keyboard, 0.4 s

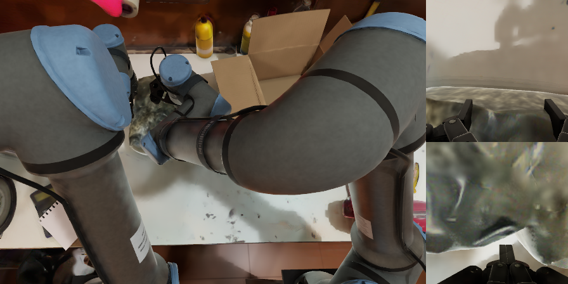R -66 795 495, 4 97 22, 30 -22 93, 1. L -261 806 522, -2 100 -3, 5 3 100, 76. Camera 908, 1 90 44, 100 -2 0

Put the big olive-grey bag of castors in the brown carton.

R> d5 r1 w15 q2 x1 L> d5 r1 w11 q1
